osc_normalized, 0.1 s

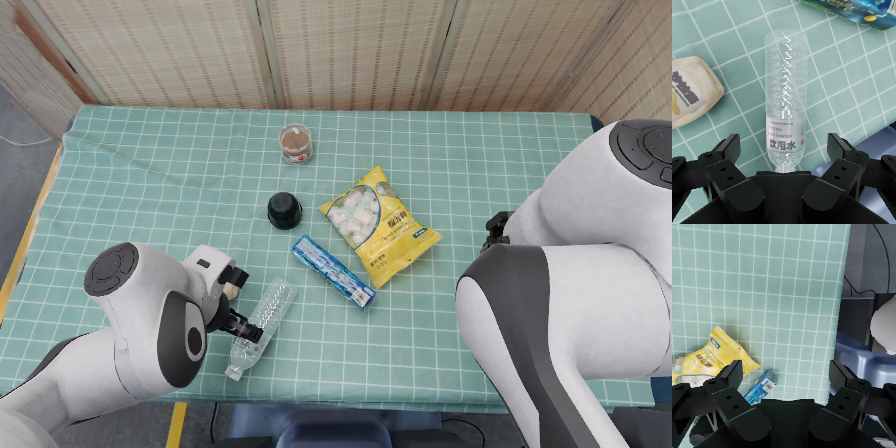R 327 -253 308, -2 -1 -100, -100 1 2, 85. L 314 157 113, -6 -21 -98, -48 -85 21, 85. Camera 200 -30 858, 38 0 -92, -4 -100 -1

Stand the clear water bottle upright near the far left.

[0.000, 0.000, 0.000, 0.000, 0.000, 0.000, -1.00, -0.003, -0.021, -0.072, -0.001, -0.002, 0.006, -1.00]
